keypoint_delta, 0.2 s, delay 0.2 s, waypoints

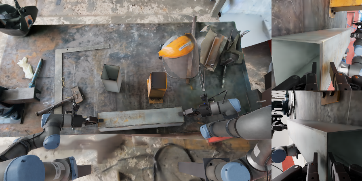R 278 1130 259, -91 42 -7, 41 91 4, 19. L -211 1133 218, 90 42 8, 42 -91 4, 24. Camera 1226, 0 94 34, 100 0 0

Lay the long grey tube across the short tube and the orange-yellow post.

R500500499502508503499499503 L500499501498507498502497498
